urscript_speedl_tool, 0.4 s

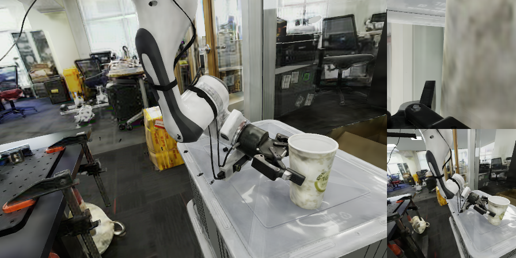R 220 284 378, 72 29 -63, 66 0 75, 89. Camera 361, -5 38 92, 99 12 0

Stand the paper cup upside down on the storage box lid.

speedl(in_tool([0.000, 0.000, 0.001, 0.00, 0.00, 0.00]), a=5)
rq_move(18)
